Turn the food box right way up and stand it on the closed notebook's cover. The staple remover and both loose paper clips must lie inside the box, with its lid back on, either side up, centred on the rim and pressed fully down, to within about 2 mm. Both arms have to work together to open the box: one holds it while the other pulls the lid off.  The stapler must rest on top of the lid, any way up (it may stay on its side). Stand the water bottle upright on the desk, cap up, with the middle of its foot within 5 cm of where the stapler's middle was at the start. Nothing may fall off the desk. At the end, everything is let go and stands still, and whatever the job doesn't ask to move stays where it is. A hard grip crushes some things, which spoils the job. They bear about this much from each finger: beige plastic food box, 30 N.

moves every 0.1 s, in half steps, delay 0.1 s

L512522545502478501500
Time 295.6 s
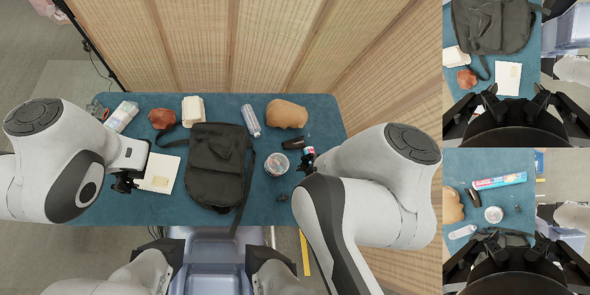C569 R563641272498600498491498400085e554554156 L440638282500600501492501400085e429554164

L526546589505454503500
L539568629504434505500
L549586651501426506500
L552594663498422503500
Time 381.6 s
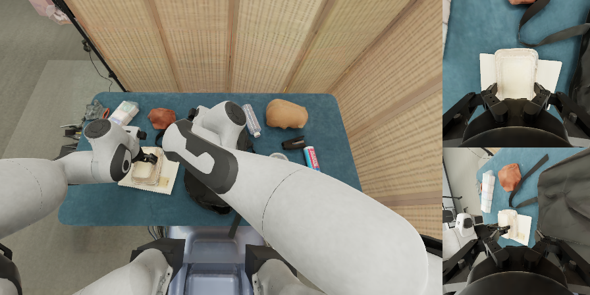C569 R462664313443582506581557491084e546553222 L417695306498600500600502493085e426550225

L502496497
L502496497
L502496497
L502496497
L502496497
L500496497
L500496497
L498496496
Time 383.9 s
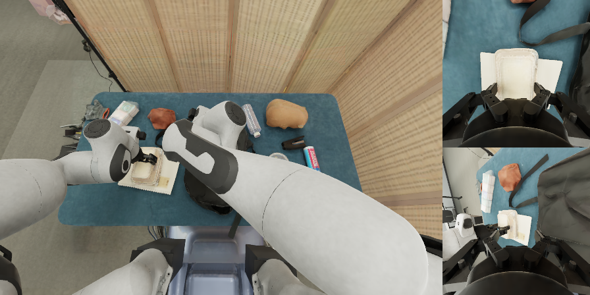C569 R462664313443582506581557491084e546553222 L417695305498600500600502493085e426550224

L503514502
L503514502
L503514502
L503512502
L503508502
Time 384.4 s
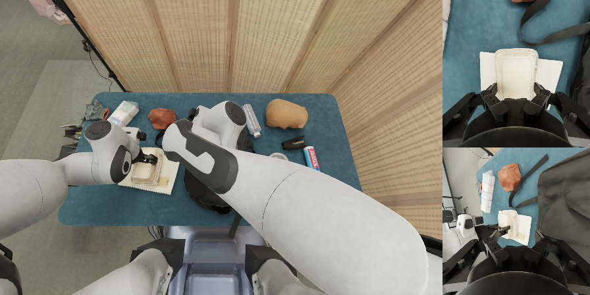C569 R462664313443582506581557491084e546553222 L417696305498600501600502494085e426550225

L500504503
hold
hold
L499502502
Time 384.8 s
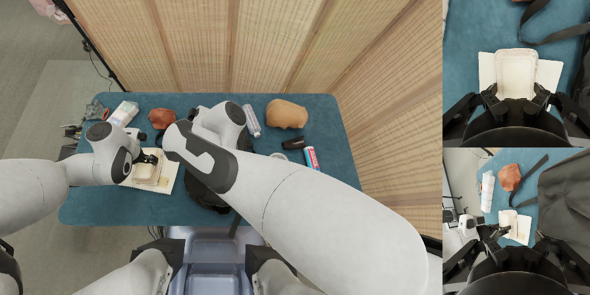C569 R462664313443582506581557491084e546553222 L417697305498600501600502494085e426551226

L499504502
L500508503
L500510503
L500510503
L500510503
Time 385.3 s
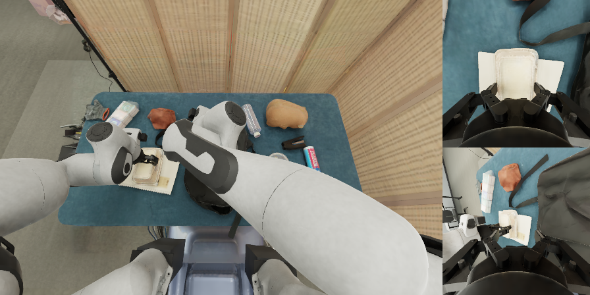C569 R462664313443582506581557491084e546553222 L417697305498600501600502494085e425551226

L499508502
L500508503
L502506501
L502506501
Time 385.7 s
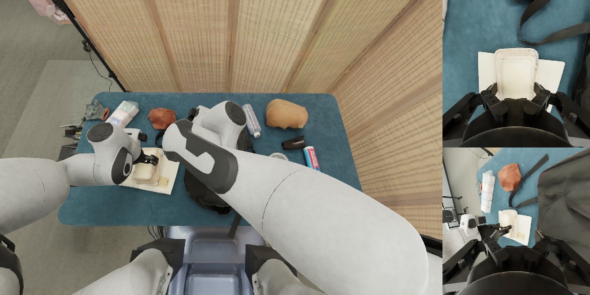C569 R462664313443582506581557491084e546553222 L417698305498600501600502494085e425551226

L502506501
L502506501
L502506501
L502506501
L502488501
L500472500
L500454500
L500436500
L501426498
L502422494
L503434492
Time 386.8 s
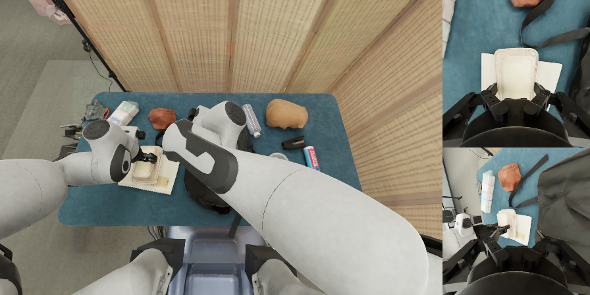C569 R462664313443582506581557491084e546553222 L417694306498600502600502496085e427550224

L505450489
L505464489
L506474487
L506478487
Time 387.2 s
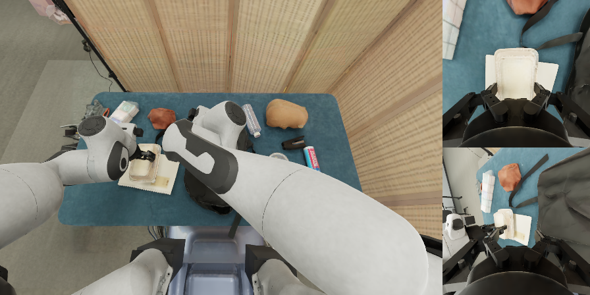C569 R462664313443582506581557491084e546553222 L417690307497600502600503496085e429549220

L506478487
L504478491
L502482494
L501488496
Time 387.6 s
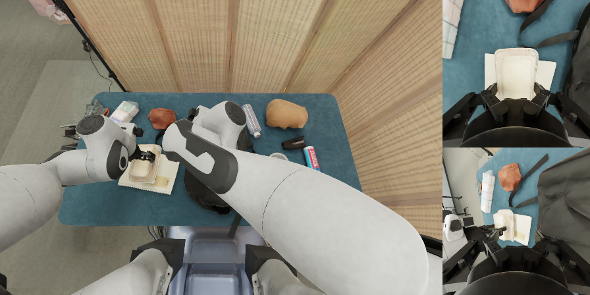C569 R462664313443582506581557491084e546553222 L417688306499600501600501494085e430548219

L498496496
L498504496
L496506495
L497506498
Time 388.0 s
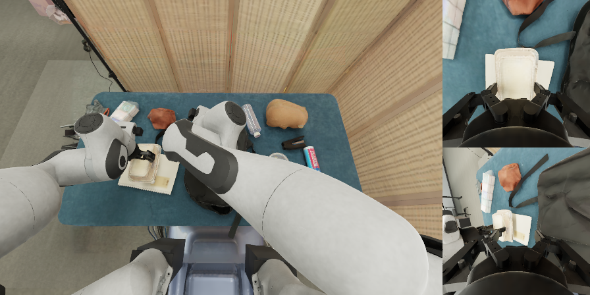C569 R462664313443582506581557491084e546553222 L418686305498600501600502494085e431548217

L497504500
L498504503
L498502503
L500502503
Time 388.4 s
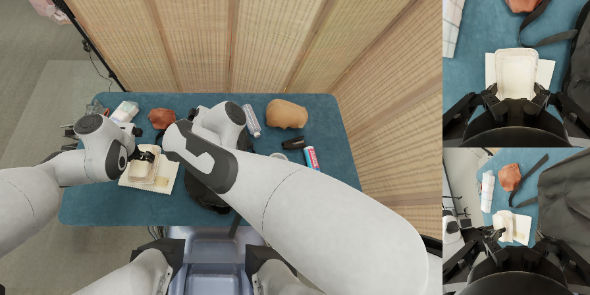C569 R462664313443582506581557491084e546553222 L417686305498600501600502494085e431548217

L500502503
L500502503
L500502503
L500502503
L500502503
L500502503
L500502503
L500502503
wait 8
L498498499498500482500
L498496496496502463500
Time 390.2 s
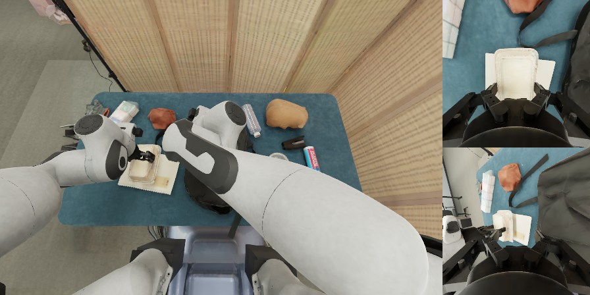C569 R462664313443582506581557491084e546553222 L418687305499600501600501494085e431548217

L493492493495504448500
L489490492492506438500
L488486496492506434500
L493484503494506432500
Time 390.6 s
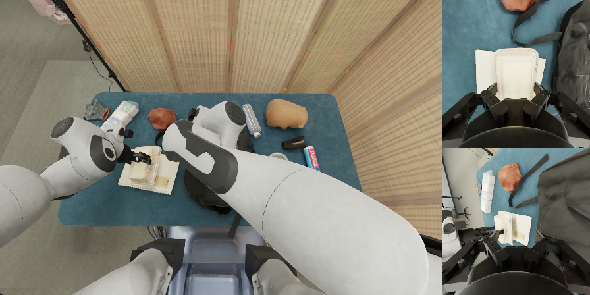C569 R462664313443582506581557491084e546553222 L417686302524597500597477494085e428548218

L497486505493508429500
L498486506494508428500
R472506498 L497486508494508428500
R446510497 L496486509494506428500
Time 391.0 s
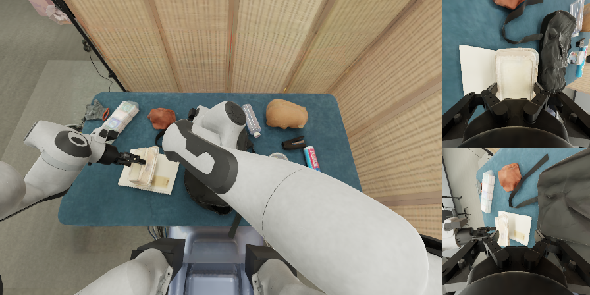C569 R462664313443582505581557491084e545553222 L416684300554584496584446492085e420551224

R421516498 L496500509495506438500
R404522504 L498512510496506446500
R398528514 L499520512496506463500
R396532520 L502522511497504476500
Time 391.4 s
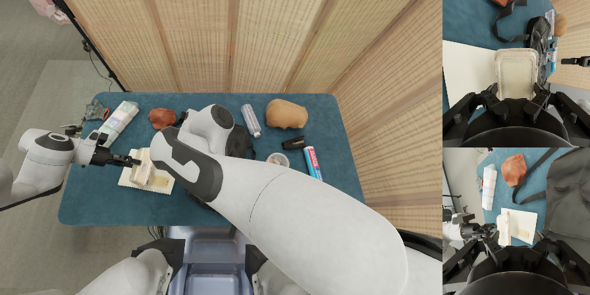C569 R453664309443582504582557491084e543554223 L415685300575566494565425492085e410556232

R406532527 L502516511498504486500
R415530528 L503506509500502490500
R439524531 L501496508500502493500
R461518531 L501490506499502494500
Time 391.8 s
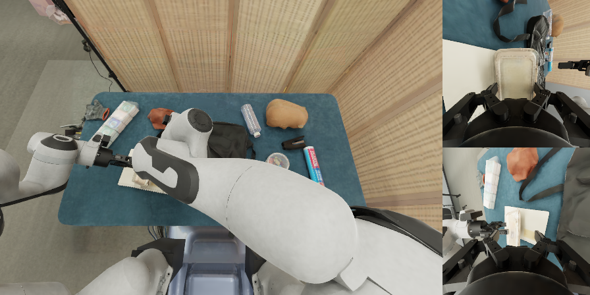C569 R440667308443582504582557491084e539558229 L416690301579561493561421492085e405560237

R478512531 L501488506499502494500
R487508530 L502488504499502494500
R489506526 L502488504499502494500
R489508519 L502488504499502494500
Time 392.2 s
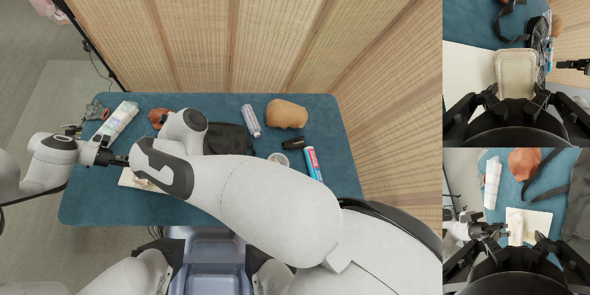C569 R438668309443582504582557491084e538560231 L416690301579561493561421492085e405560237

R490508510 L500490503
R492504504 L500494503
R496500499
R497496498
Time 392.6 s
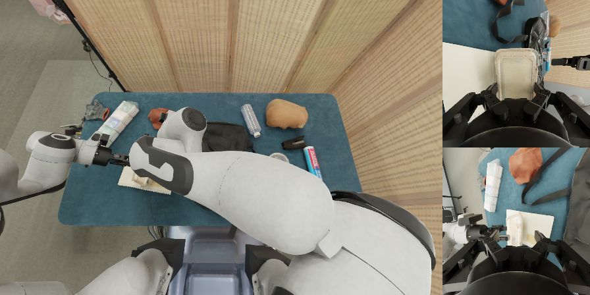C569 R437669312443582505581557491084e537561234 L416689301580560493559420492085e405561237

R500496497
R502496497
R502498497
R502498497
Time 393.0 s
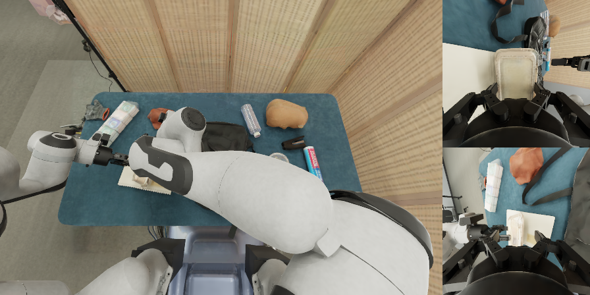C569 R436669312443582506581557491085e537562234 L416689302580559492559419492085e405561238

R502498497
R502498497
R504498498
R504498498
R504498498
R504498498
R504498498
R506498499
R504498498
R504500498
R503500495
R489524495
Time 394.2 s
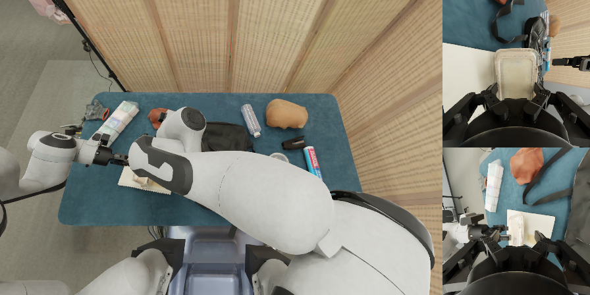C569 R436669312443582506581558491085e537562234 L416689302580559492559419492085e405561238

R476546496
R462564498
R452576503
R445580508
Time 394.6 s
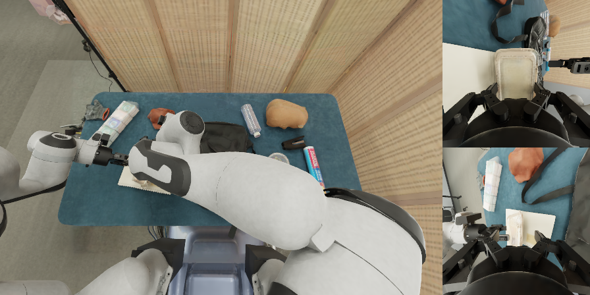C569 R435673310443582506582557491085e536563235 L416689302580559492559419492085e405561238

R441578515
R444568522
R447562527
R462546527
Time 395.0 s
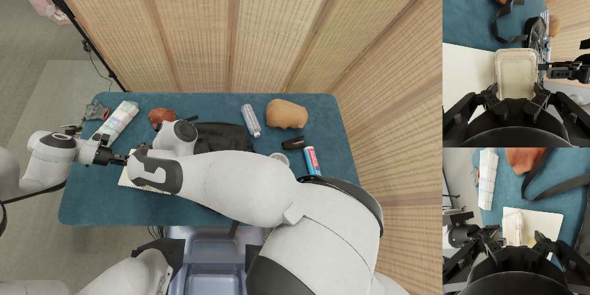C569 R429682309443582505582557491085e533568241 L416689302580559492559419492085e405561238

R472532527
R480520522
R485514521
R485512519
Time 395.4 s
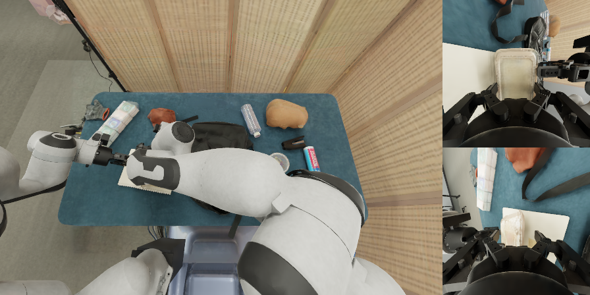C569 R427685310443582505581557491085e531572243 L416689302580559492559419492085e405561238

R486514517
R486514512
R490512508
R494508505
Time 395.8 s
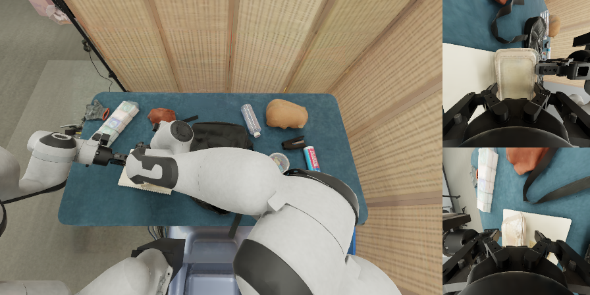C569 R426686311443582505582557491085e529573244 L416689302580559492559419492085e405561238

R498502503
hold
R503496500
R503496500
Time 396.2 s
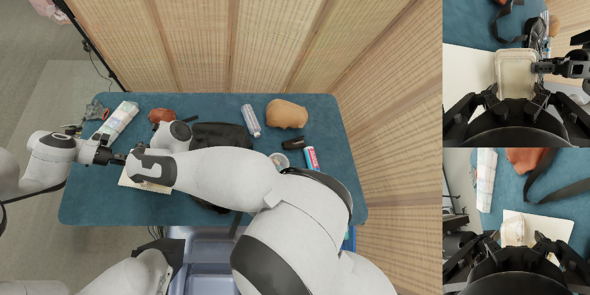C569 R425687312443582505581557491085e529574245 L416689302580559492559420492085e405561238

R504498498
R504498498
R504498498
R502498497
R504498498
R504498498
R502498497
R502498497
R502498497
R502498497
R502498497
R502498497
R502498497501500498471
R502498497501500498471
R502500497501500498474
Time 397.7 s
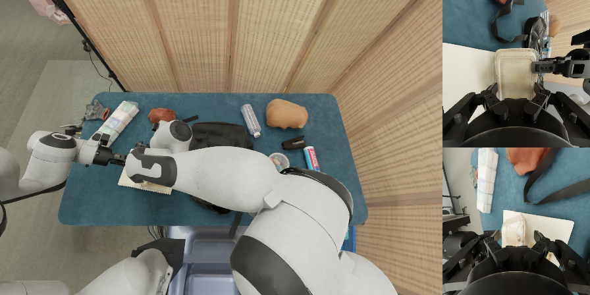C569 R425687312443582506581557491077e529574245 L416689301580559492559419492085e405561238

R502500497500500500483
R501502498500500500492
R501504498
R501504498
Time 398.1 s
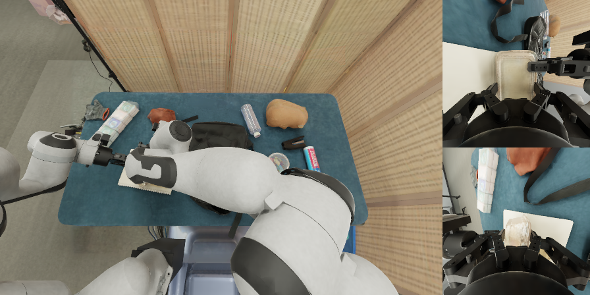C569 R425686312443582506582557491056e529573244 L416689301580559492559419492085e405561238

R501504498
hold
hold
hold
R498498503
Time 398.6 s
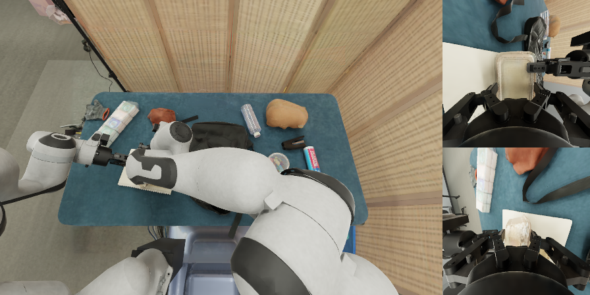C569 R425687311443582506582557491056e529573244 L416689301580559492559420492085e405561238

R497496505
R497496505
R497496505 L500504497
R497496505 L498504499
R497496505 L498504499
R497496505 L500504497
R495496504 L498504499
R496498502 L498504499
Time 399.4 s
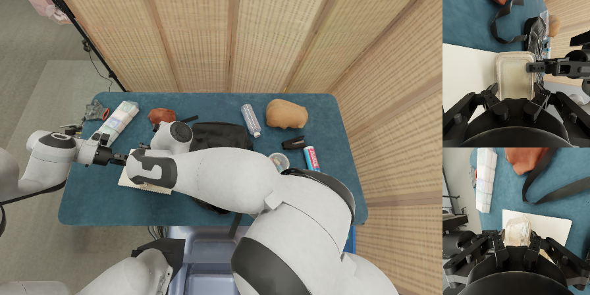C569 R426687312443582506582557491056e529573244 L416688301580559492559420491085e405561238

R496498502 L498504499
hold
hold
hold
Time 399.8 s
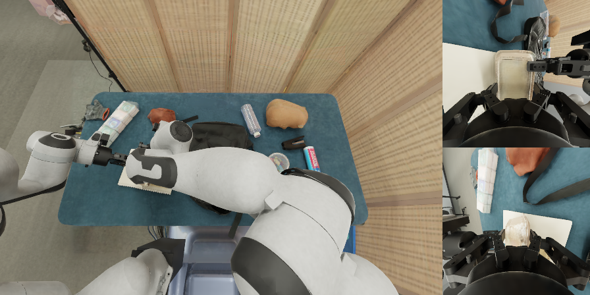C569 R425686312443582506582557491056e529573244 L416688301580559492559420492085e405561238

R500504497
R501504496
R501504496
R501504496
R501504496
R501504498
R501504498
R501504498
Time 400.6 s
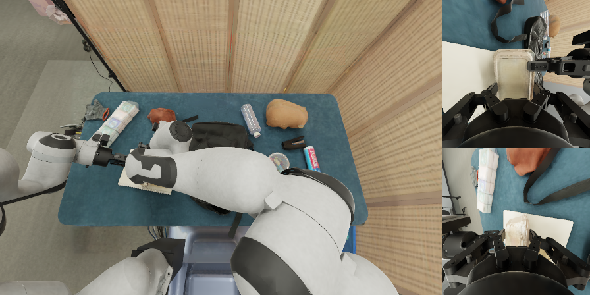C569 R425686312443582506581557491056e529573245 L416689301580559492559419492085e405561238

hold
hold
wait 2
L499498502501500506500
L496496502500500510500
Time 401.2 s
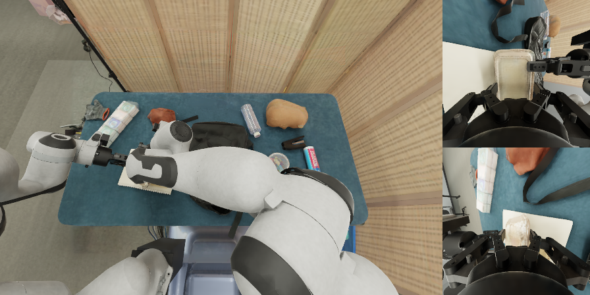C569 R425687312443582506582557491056e529574245 L416689301580559493559420492085e405561238

L497494500501500516500
L498490499500502517500
L499486494501502520500
L499482487500502522500
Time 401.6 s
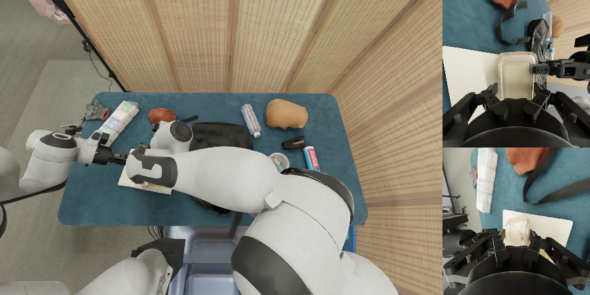C569 R425687312443582506582557491056e529574245 L414690303577563494563423490085e405560237

L491476484496500519500
L487472481495500514500
L477468481495498511500
L471466482494498508500
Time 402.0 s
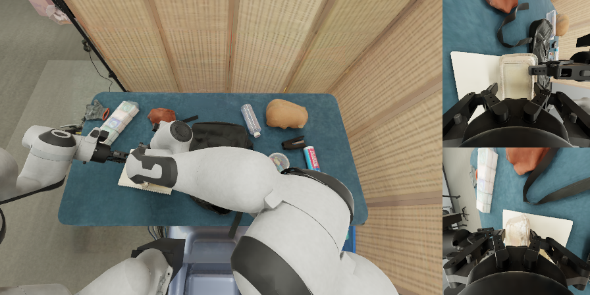C569 R425687312443582506582557491056e529574245 L412688304573568494567427488085e408558236

L441444486494498505500
L416422491493498503500
L385404490494502508500
L364394488497504515500
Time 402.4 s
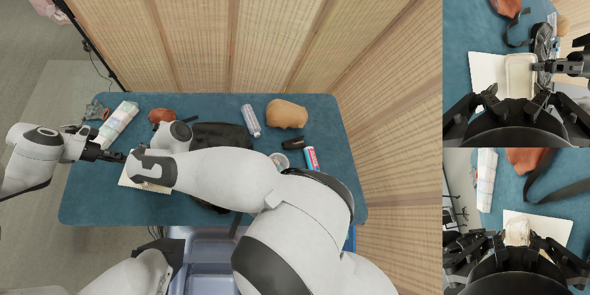C569 R425687312443582506581557491056e529574245 L403683304571570495569429488085e408557233

L353398480501510530500
L353404473504514539500
R501502498500502497500 L356410465506520551500
R501502498499506494500 L359414461509524557500
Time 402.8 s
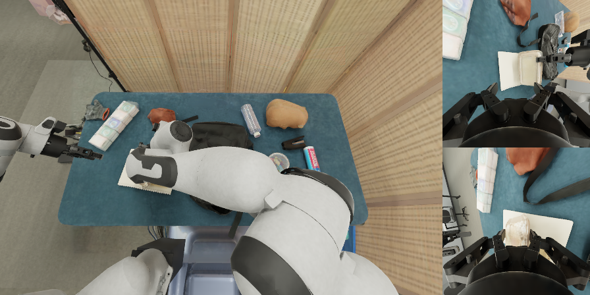C569 R425687312443582506581557491056e529574245 L379670303558581494579442482085e408555229

R502502497498516489500 L357420457514526564500
R503500495498524482500 L357426457518526566500
R506494492497534473500 L367434456515526562500
R506488487496540468500 L383442455514524556500
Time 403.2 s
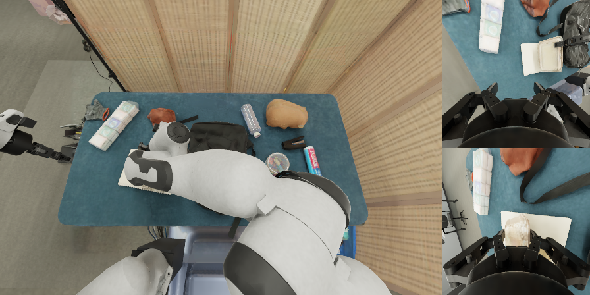C569 R425688312447584508583554485056e525573242 L355659300528596495590471468085e412552222

R510488485492550463500 L410454457511520547500
R515490486489556460500 L430464461510516538500
R516494487484564457500 L464478468506510523500
R517496490480570455500 L489488473502506514500
